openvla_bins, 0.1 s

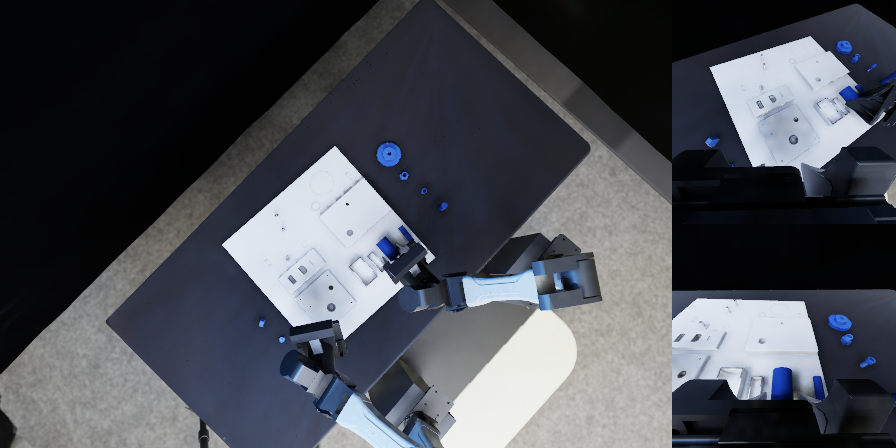R 142 74 1400, -57 -60 56, 74 -67 4, 46. L -31 259 1328, -7 -60 80, 98 -21 -7, 55. Camera 1428, 0 -8 -100

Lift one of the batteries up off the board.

128 128 128 128 128 128 159 137 114 128 139 133 162 190
